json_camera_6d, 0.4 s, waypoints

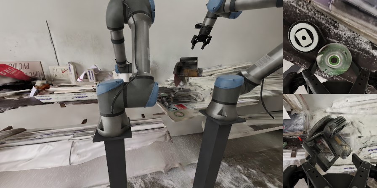R 465 -374 853, -8 71 70, 98 -6 17, 87. L -33 18 1010, 0 96 29, 76 -19 62, 87. Camera 312, -1 -96 -29
{"right": {"position": [0.465, -0.374, 0.853], "rotation": [-0.164, -0.697, 0.698, 0.984, -0.061, 0.170], "gripper": 0.087}, "left": {"position": [-0.033, 0.018, 1.010], "rotation": [-0.651, -0.222, 0.726, 0.759, -0.188, 0.623], "gripper": 0.087}}

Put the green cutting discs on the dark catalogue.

{"right": {"position": [0.465, -0.374, 0.853], "rotation": [-0.164, -0.697, 0.698, 0.984, -0.061, 0.170], "gripper": 0.087}, "left": {"position": [-0.037, 0.016, 1.015], "rotation": [-0.650, -0.223, 0.726, 0.760, -0.187, 0.623], "gripper": 0.087}}
